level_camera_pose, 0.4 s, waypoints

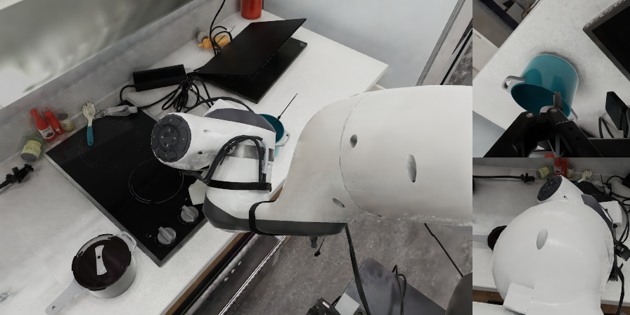R -2 644 500, 26 80 54, -95 32 -1, 50. Camera 767, 0 80 60, 100 0 0
R500661375526580554405532499050

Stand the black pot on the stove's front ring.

R483660357519587545422541453050
